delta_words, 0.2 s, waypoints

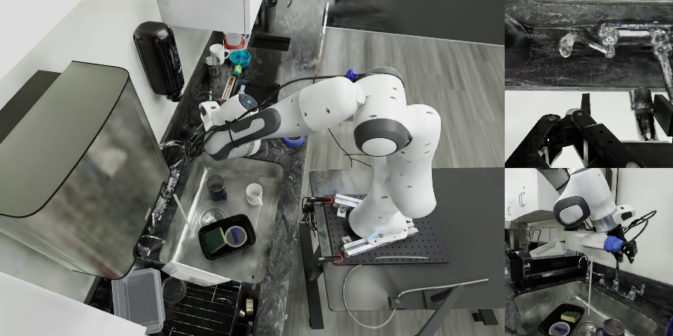R -231 869 678, -64 76 11, -18 0 -98, 63. Camera 1081, 0 83 56, 100 0 0

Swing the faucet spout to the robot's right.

R right 20 up 20 near 10 cw 1 open 1
